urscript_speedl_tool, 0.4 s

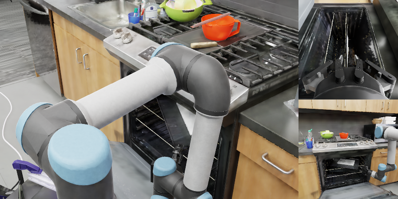R 127 923 1090, 31 0 95, 0 -100 0, 41. Camera 649, 0 52 85, 100 0 0

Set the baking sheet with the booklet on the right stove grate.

speedl(in_tool([0.000, -0.008, 0.028, 0.00, 0.00, 0.00]), a=5)
rq_move(132)
